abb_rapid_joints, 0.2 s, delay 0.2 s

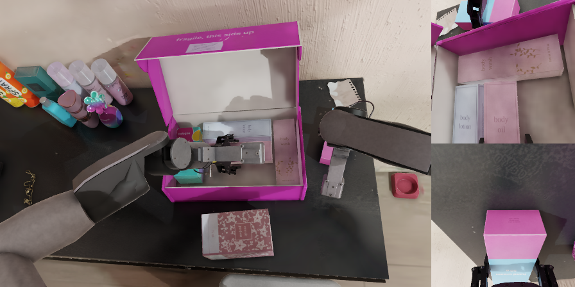R joints 99 28 -126 -84 -20 -8 52, 542 -159 32, 41 -11 -91, 25 97 0, 58. L joints -75 52 92 -103 -24 36 -34, 479 103 62, 37 -36 -86, -92 -3 -38, 59. Camera 158 -18 838, 40 20 -89, 7 -98 -19
T_ROB_R: MoveAbsJ [99.2,27.9,-126.3,-84.3,-20.4,-8.1,52.2], vmax, fine, tool0;
T_ROB_R: g_MoveTo 58.5;
T_ROB_L: MoveAbsJ [-75.2,51.6,92.4,-103.5,-24.0,35.9,-34.1], vmax, fine, tool0;
T_ROB_L: g_MoveTo 59.5;

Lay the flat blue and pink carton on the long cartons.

T_ROB_R: MoveAbsJ [99.1,27.8,-126.2,-84.1,-20.4,-8.2,52.2], vmax, fine, tool0;
T_ROB_R: g_MoveTo 51.2;
T_ROB_L: MoveAbsJ [-75.9,50.6,92.1,-101.9,-24.0,35.6,-34.9], vmax, fine, tool0;
T_ROB_L: g_MoveTo 59.0;
